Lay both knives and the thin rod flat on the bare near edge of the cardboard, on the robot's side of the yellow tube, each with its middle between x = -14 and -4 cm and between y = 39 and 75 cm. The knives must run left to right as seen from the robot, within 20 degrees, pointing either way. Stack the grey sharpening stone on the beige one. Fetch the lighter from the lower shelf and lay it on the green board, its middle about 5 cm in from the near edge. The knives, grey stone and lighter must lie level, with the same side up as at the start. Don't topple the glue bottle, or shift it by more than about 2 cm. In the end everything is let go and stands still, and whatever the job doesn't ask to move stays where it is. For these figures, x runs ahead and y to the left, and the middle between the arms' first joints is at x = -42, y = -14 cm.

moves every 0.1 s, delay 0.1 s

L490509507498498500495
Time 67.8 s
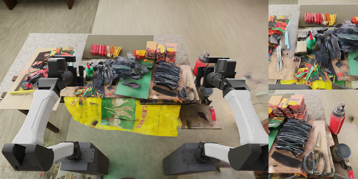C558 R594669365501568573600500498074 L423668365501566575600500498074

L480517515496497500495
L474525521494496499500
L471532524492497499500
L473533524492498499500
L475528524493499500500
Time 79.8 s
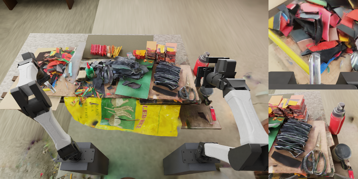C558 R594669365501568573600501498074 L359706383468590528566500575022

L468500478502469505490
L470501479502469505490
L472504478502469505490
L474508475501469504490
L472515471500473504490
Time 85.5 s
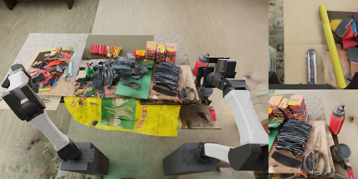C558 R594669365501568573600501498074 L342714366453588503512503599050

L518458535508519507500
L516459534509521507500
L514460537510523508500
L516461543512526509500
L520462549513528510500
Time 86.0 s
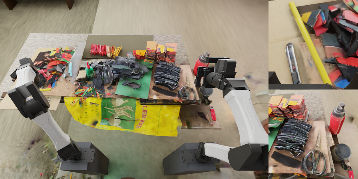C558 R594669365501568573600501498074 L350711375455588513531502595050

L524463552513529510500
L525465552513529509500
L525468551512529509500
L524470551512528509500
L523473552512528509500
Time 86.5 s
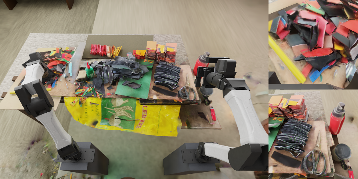C558 R594669365501568573600501498074 L360709389458585532559498581050

L523476553512529509500
L523482555512529508500
L524489555511529508500
L517490543509522507500
L517490540508520506500
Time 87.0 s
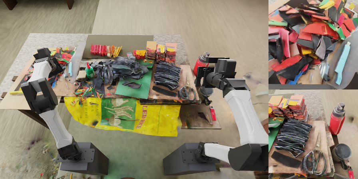C558 R594669365501568573600501498074 L370708405468580551582497556050

L516487539509519506500
L516485541510519506500
L514485534509515506500
L513486530508514505500
L511486528508513505500
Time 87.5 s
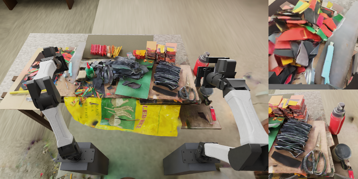C558 R594669365501568573600501498074 L375710413475578558591497542050

L509486528508512505500
L508486526508511505500
L509486525507510505500
L509486524507510505500
L508485524508509504500
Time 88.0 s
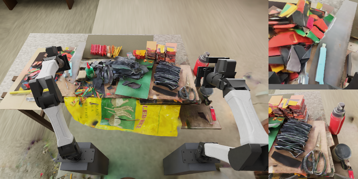C558 R594669365501568573600501498074 L378712418480577561594498533050

L508486523507509504500
L507485521507508504500
L505484519507507504500
L504484516507506504500
L503484516507505504500
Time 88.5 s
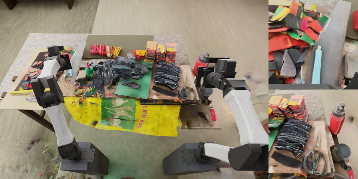C558 R594669365501568573600501498074 L380713421483576563596499528050

L503484515507505503500
L503484514506504503500
L503485513505504503500
L502488510504503502500
L501494506503501501500
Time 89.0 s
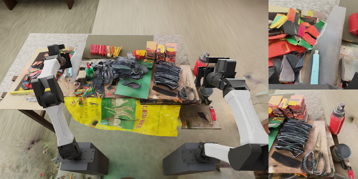C558 R594669365501568573600501498074 L380709424483572567597500524050

hold
L499504497
L499504496
L499504496
L499504496
L499504496
L499504496
L500504496
L500503497
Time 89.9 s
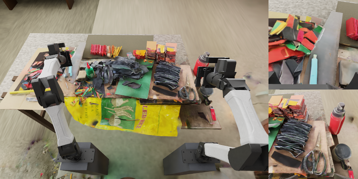C558 R594669365501568573600501498074 L381708425483571569597500523050

L500502498
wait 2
L499509506500502500500
L498517512500503500500
L498522517500504500500
L498518518501504500500
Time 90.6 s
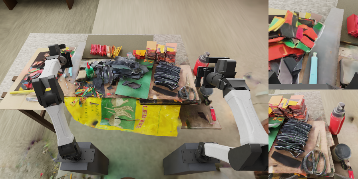C558 R594669365501568573600501498074 L381712425484572567597500523050

L499509515502504501500
L499500513504503502500
L499495513506503502500
L498497513506503502500
L498501511505502501500
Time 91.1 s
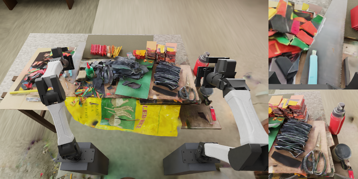C558 R594669365501568573600501498074 L381719427486574566598500521050

L499506508503502501500
L500511505
L501515503
L501514502
L501510503
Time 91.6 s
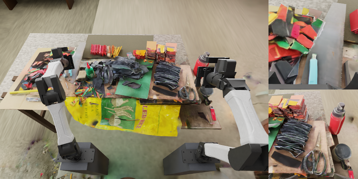C558 R594669365501568573600501498074 L380720429485572568598500521050

L501506504
L501504504
L500504504
L500504503
L500504502
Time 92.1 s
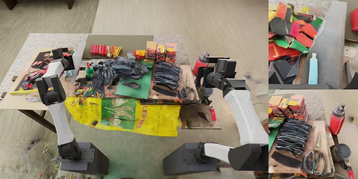C558 R594669365501568573600501498074 L380721429485572568598500521050

L501503502
hold
hold
hold
hold
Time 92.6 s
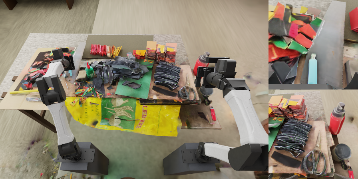C558 R594669365501568573600501498074 L380722430486571569598500520050

L500501500499500500460
L500501500499500500460
L499501499499500500464
L498501498499499500481
L498501498499499500481
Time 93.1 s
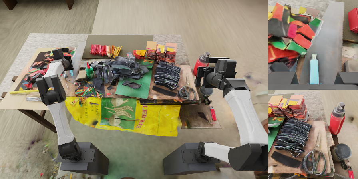C558 R594669365501568573600501498074 L381722430487571570598499519019

L499501499499499500481
L499494499
L500487499
L500469498
L500452498
L499454499
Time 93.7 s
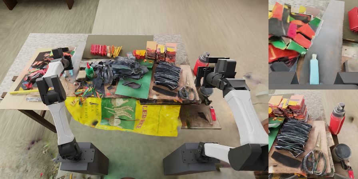C558 R594669365501568573600501498074 L381720430488572568598499519019

L499464500
L500479496
L501484494
L500481498
L500480500
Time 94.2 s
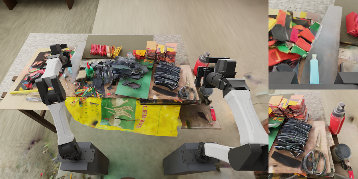C558 R594669365501568573600501498074 L381715430488573567598499519019

L499479501503500501490
L499479502504500501490
L499479503504500502490
L499479503504500502490
L499481503504500501490
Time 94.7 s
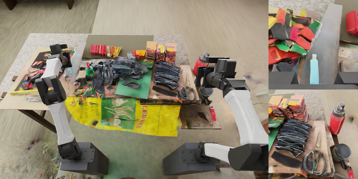C558 R594669365501568573600501498074 L381714429488574567598499519019

L498487502
L499495502
L500502501
L500505501
L500505501
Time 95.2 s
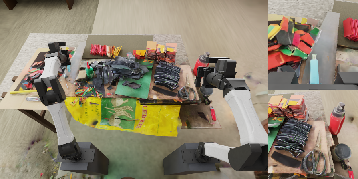C558 R594669365501568573600501498074 L381709430487571569598499519019

L500504501
L500504501
L499504500
L500504500
L500504501
L500504501
L500504500
L500504500
L500505500
L489499491499495500490
L479492482499491500490
L470487474499487500490
L462482466500483500490
L459475465502482500490
L463472469503482500490
L465474471504481500490
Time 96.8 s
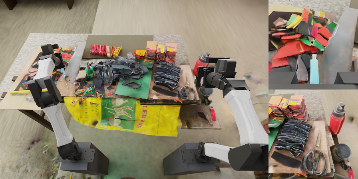C558 R594669365501568573600501498074 L370708420478574564595501532019

L466480471503479500490
L474487473502481500490
L471490471502481500490
L469491469502480499490
L470490470502481499490
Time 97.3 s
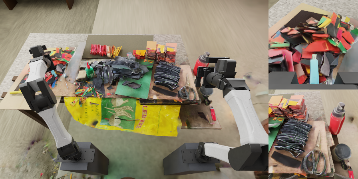C558 R594669365501568573600501498074 L358703410464573558586501551019

L467489469503480500490
L466489467503479500490
L470491468502480500490
L468491467502480500490
L467492465502479500490
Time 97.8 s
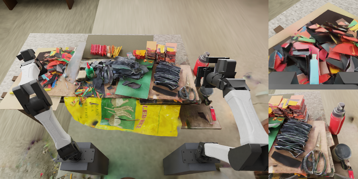C558 R594669365501568573600501498074 L345703399452573549572501569019

L470493466502480500490
L469493464502480500490
L469494463502480500490
L472494465501481500490
L472495464501480500490
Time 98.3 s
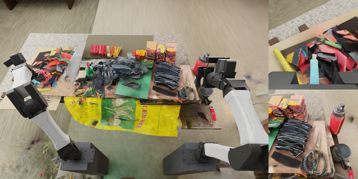C558 R594669365501568573600501498074 L332702388441572538555501583019

L471497463501479499490
L476498466501481499490
L474501465500479499490
L473505464500478498490
L477506470500481498490
